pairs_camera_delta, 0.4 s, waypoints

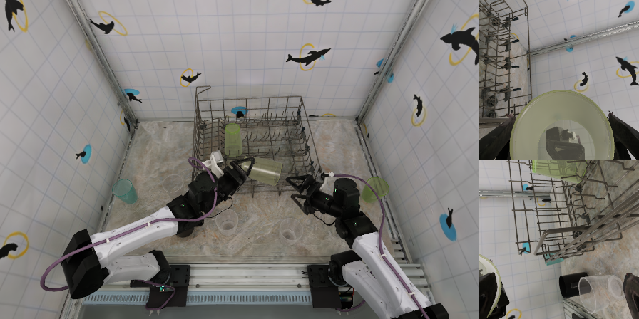R 176 97 851, -73 -30 62, 30 67 68, 95. L 27 19 785, 67 -55 49, 25 -46 -85, 64. Camera 971, -2 -57 -82

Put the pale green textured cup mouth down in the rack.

R: position x=+111 y=+13 z=+23 rotation rx=-9.5 ry=+24.0 rz=-10.6 grip=+1 | L: position x=+41 y=-71 z=+53 rotation rx=+9.2 ry=-17.6 rz=+22.6 grip=-5
